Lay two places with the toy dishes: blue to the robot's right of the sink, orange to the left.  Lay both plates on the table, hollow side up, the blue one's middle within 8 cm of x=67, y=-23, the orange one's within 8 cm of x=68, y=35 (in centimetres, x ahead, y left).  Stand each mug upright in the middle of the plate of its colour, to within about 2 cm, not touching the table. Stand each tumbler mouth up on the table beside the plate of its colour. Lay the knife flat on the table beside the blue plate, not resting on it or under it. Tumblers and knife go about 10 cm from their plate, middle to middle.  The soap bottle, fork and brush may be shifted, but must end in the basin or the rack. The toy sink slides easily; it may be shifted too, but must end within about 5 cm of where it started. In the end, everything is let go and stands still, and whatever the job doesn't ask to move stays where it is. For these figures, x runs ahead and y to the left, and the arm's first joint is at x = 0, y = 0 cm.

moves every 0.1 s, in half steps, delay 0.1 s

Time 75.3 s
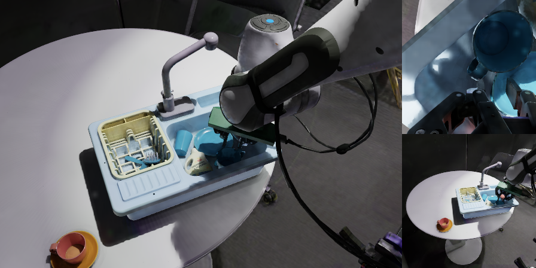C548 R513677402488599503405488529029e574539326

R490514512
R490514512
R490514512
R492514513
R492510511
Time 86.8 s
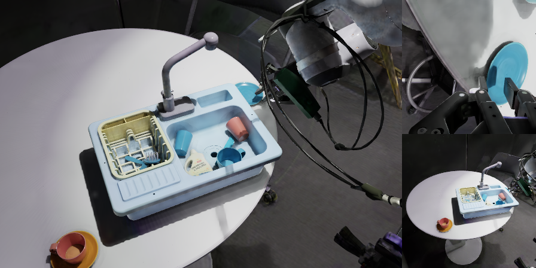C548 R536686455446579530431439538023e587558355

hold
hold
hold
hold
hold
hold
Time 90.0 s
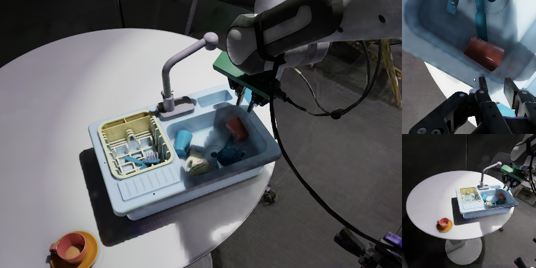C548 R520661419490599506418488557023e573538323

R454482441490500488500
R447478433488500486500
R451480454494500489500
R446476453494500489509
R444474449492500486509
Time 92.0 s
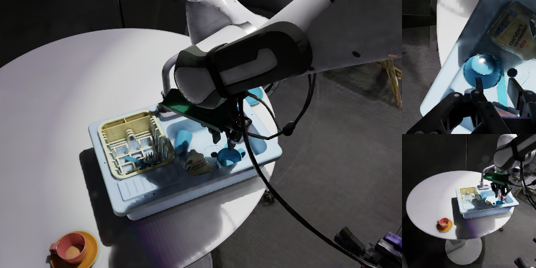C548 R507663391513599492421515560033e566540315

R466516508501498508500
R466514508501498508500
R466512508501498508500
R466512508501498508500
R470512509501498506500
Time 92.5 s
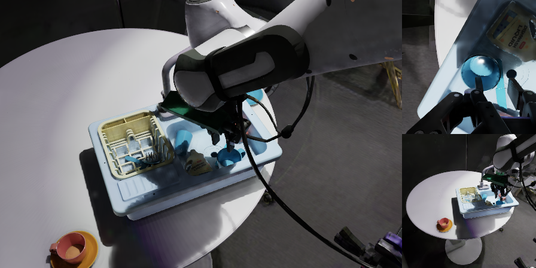C548 R506664391512599492421514560033e565540316

R476508508
R486504508
R493502505
hold
hold
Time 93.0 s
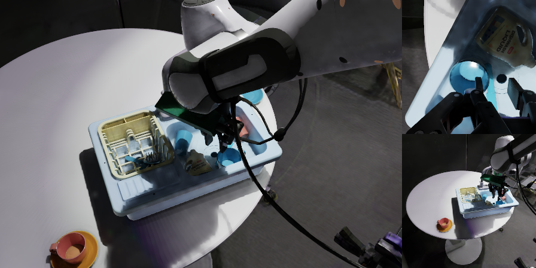C548 R503666392510599493421512560033e564542317

R502496498
R503498496
R503498496
R503498496
R503498496
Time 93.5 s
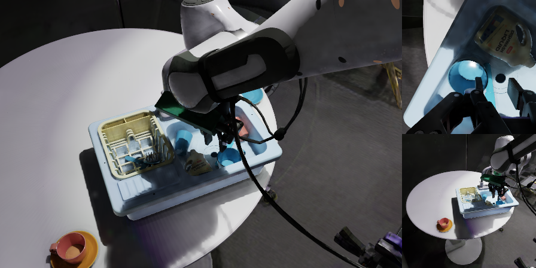C548 R503666392510599493421512559033e564542317

R503498496
R503498496
R503498496
R503498496
R503498496
R503498496
R503498496
R503498496
R503498496
R505510495
R507520493
R509526494
R505524497
R502524500
R498526502
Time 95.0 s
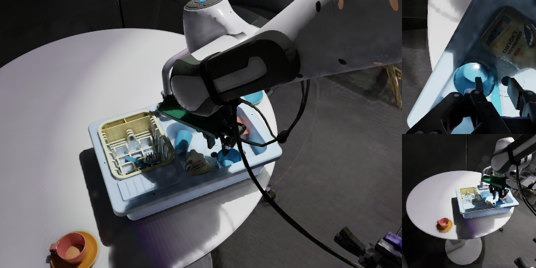C548 R504667391511599491421514559033e564542317

R497530504
R497532504
R499534506
R497528508
R497522508
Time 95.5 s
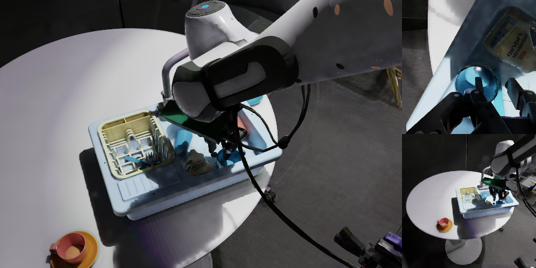C548 R505670390511599491421514559033e563542317

R494516509
R494514509
R494512509
R494512509
R495512507
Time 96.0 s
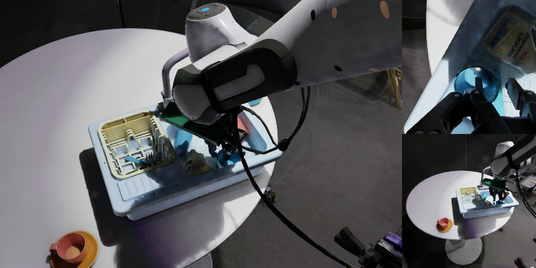C548 R505671390511599492421513559033e563543317

R497510504
R499506504
R500502502
hold
hold
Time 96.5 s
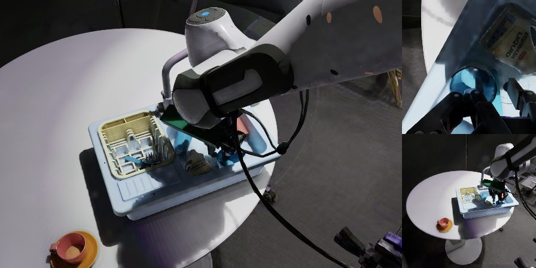C548 R505673391510599493421512559033e562543318

hold
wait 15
R502500498498500500467
R502500498498500500467
R502500498498500500469
R500500498500500500479
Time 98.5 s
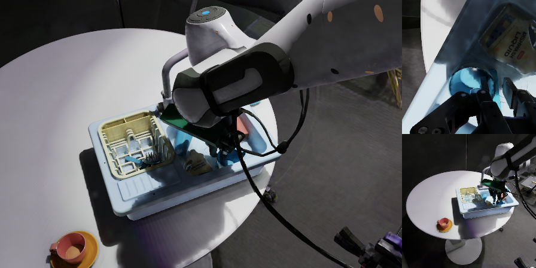C548 R504673391510599493420512559016e562543318

R500500498500500500488
R500500498500500500494
R500500498500500500495
R500500498500500500495
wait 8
R499468504
R497434508
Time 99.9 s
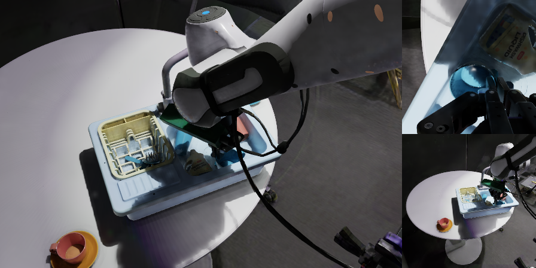C548 R504673391510599493420512559005e563543317

R496406509
R502388513
R535396498502512498495
R564410481505522497495
R586442497505528497495
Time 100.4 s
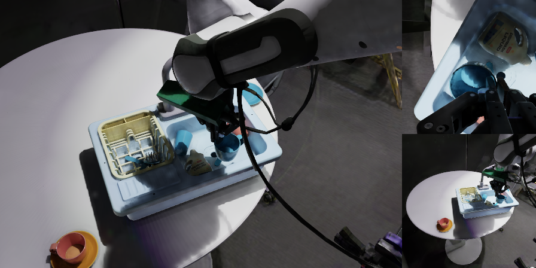C548 R504657391507599491421511560005e569538315

R597466514505530497495
R598482532505528497495
R594492552507528497495
R588494563507528497495
R583496568508530499495
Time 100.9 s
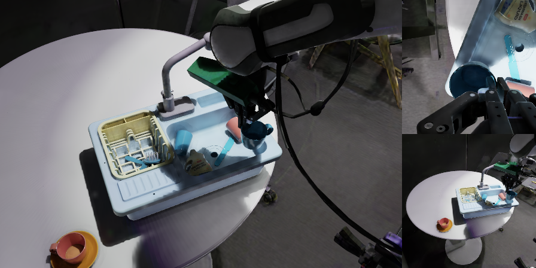C548 R519650395505599490431511572005e578532313

R559496554508524499495
R550498558508524499495
R545500565508526499495
R549502578508530501495
R544504593508534501495
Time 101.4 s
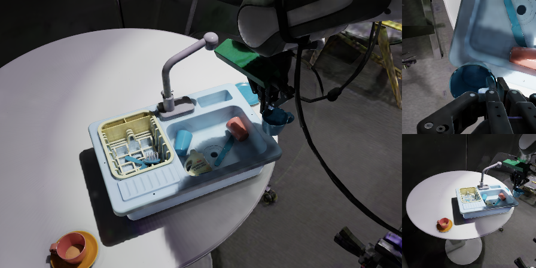C548 R531649404503599490441510580005e581531316

R539508609508538501495
R531512618508538499495
R515516594509530498495
R507520597507528497495
R500522602507532497495
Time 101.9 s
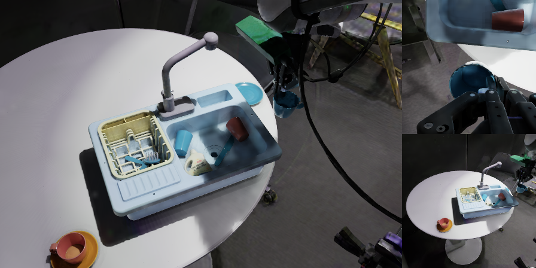C548 R539649418498600492456506590005e581534322

R497522615507536497495
R494524623507536497495
R487528626505536497495
R480530622503536496495
R468532620503534496495
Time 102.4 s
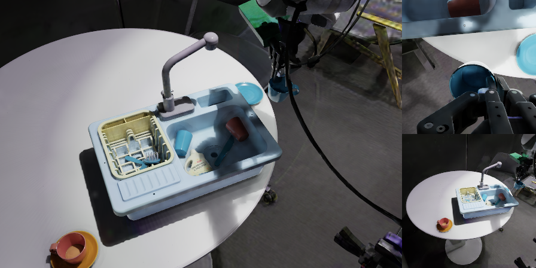C548 R539651434494600496473502596005e576541330

R460536617501532496495
R452538615501532496495
R461532590501524494495
R461538590501524496495
R461544590501524496495
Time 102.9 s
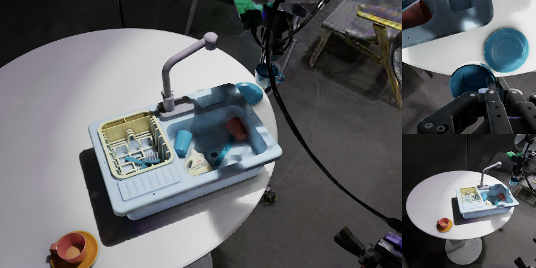C548 R534654450493600498489502599005e571553341

R459544590502524498495
R467568581503522496495
R472586566501518496495
R477584549501514496495
R483582536501510496495
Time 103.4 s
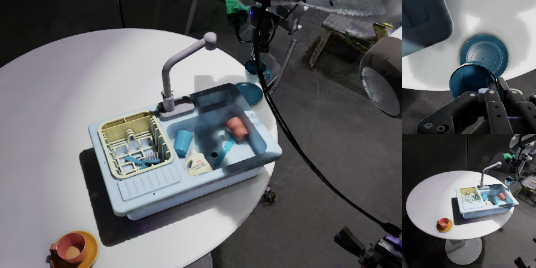C548 R529662461492600499500501600005e569565350

R487572526501506496495
R488562522502506498495
R488554522504506499495
R488544522504506499495
R490538523504506499495
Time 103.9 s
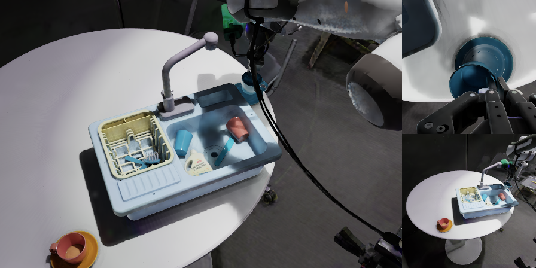C548 R529673462493600497501503600005e568573353

R490536523504506499495
R490536523506506499495
R490536521506506499495
R490536521506504499495
R490534519504504499495
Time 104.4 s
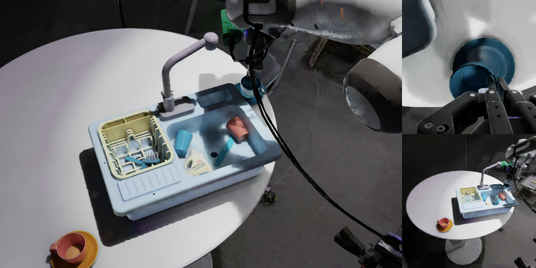C548 R529677463493600497501503600005e568575354

R492528519504504499495
R492522519504504499495
R492518521504504499495
R490516521506504499495
R490516519504504499495
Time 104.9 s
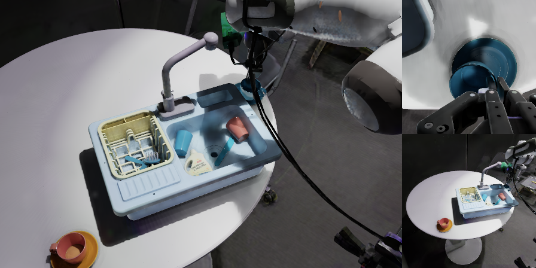C548 R529678463493600497501503600005e568577355

R490518519504504499495
R493516515504504499495
R496514513
R499508508
hold
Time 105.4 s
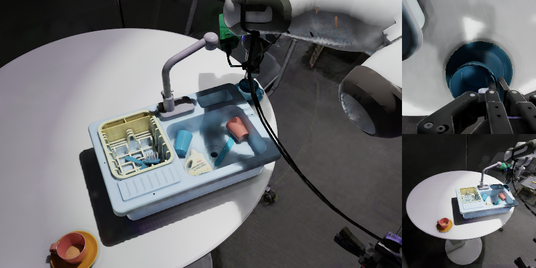C548 R527681465493600499503501600005e568579355

hold
hold
hold
R502500498500500500518
R502500498500500500518
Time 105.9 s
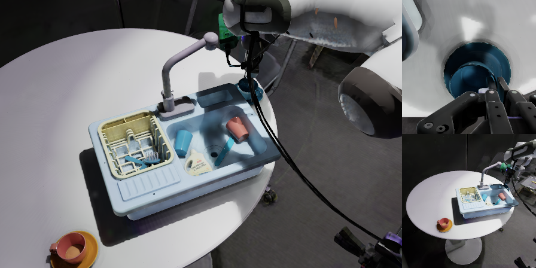C548 R527681465493600500503501600005e568579356

R502500498500500500518
R501498496500500500509
R501498496
R501498496
R501498496
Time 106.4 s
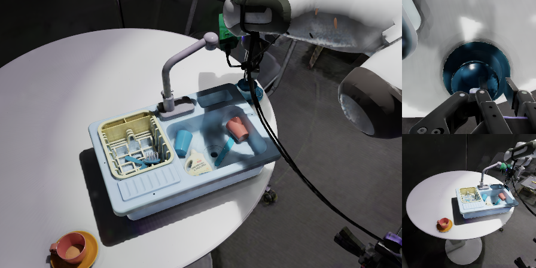C548 R527681465493600500504500600023e568579356

R501498496
R501498496
R501498496
R501498496
R501498496
R501498496
R501496496
R501496496
R501496496
R500496498
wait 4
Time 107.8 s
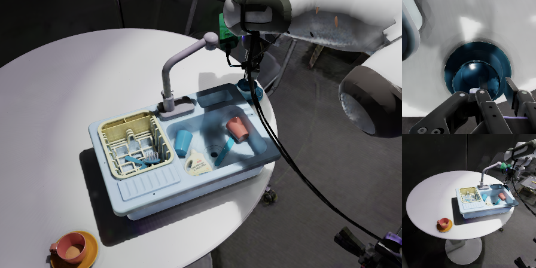C548 R527680465493600500504500600023e568578355

hold
R502468498
R507434497500498498500
R516420477499482496500
R527416452498468491500
R538426428494456489500
R544436415494450487500
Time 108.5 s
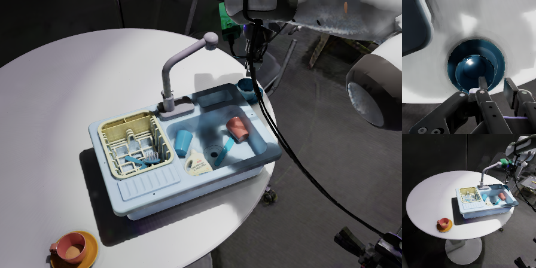C548 R528671464493600501496498600023e568572353

R548442407492446486500
R552444406494444489500
R552450406494444489500
R553454408496444489500
R553464408498444489500
